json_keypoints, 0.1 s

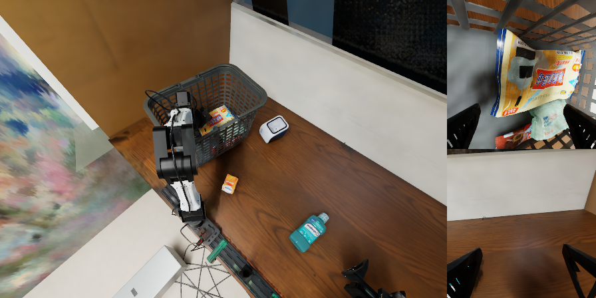R 242 -268 181, 99 -7 -8, -7 -100 -2, 97. L 293 527 109, 51 15 -85, 86 -16 49, 95. Camera -44 64 819, 38 36 -85, 69 -72 0
{"right": {"points": [122.2, -259.9, 190.3, 245.7, -209.9, 182.1, 237.5, -326.2, 180.2]}, "left": {"points": [231.0, 509.0, 210.8, 342.1, 517.3, 137.7, 243.3, 535.8, 80.9]}}

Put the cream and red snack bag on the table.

{"right": {"points": [122.2, -259.9, 190.3, 245.7, -209.9, 182.2, 237.5, -326.2, 180.3]}, "left": {"points": [232.5, 512.5, 184.0, 342.7, 519.1, 109.2, 242.2, 538.0, 53.5]}}
